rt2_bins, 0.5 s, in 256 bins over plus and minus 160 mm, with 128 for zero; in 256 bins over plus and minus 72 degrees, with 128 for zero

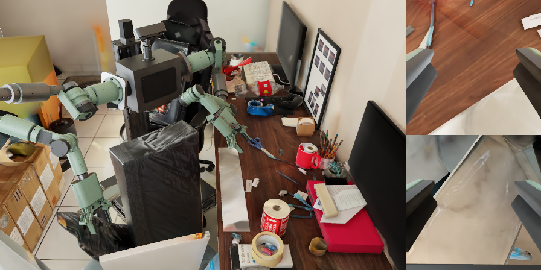R 430 -571 44, 43 -4 -90, -33 92 -20, 61. L 510 112 117, 53 37 -76, 27 -93 -26, 61. Camera 1262 -826 986, -61 55 -56, 67 74 0

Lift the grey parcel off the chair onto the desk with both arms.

0 148 138 98 123 114 158 71 96 49 129 144 116 70 69
